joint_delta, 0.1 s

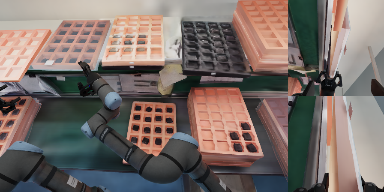R joints -35 -145 -36 6 78 -93, 722 404 521, 73 68 8, -8 -3 100, 46. L joints -20 -138 -21 -213 24 93, 543 698 516, 72 -69 8, 2 14 99, 88. Camera -4 1 1138, 64 7 -76, 5 -100 -5

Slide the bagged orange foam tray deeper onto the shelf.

R495484530488505501459
